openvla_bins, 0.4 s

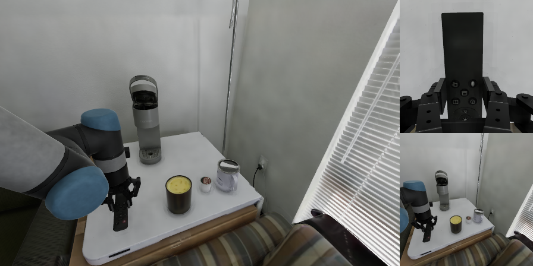R -246 221 527, -5 89 46, 93 -12 34, 36. Camera 521, 4 -89 -46

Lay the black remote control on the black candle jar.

142 81 105 128 128 128 0
